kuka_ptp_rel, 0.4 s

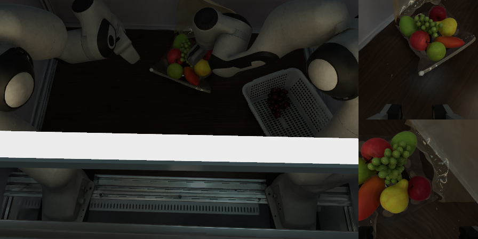R joints 12 11 24 -129 -46 145 71, 484 -94 209, 39 -14 -91, 63 -68 38, 78. L joints -31 -8 7 -149 -27 158 100, 445 207 236, 22 -30 -93, -81 -59 0, 27. Camera -298 19 1150, 45 -1 -89, 3 -100 2

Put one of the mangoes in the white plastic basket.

R: PTP_REL {A1 0.70, A2 5.37, A3 -1.50, A4 3.05, A5 3.29, A6 6.64, A7 20.10}
R: GRIP(77.9)
L: GRIP(27.6)
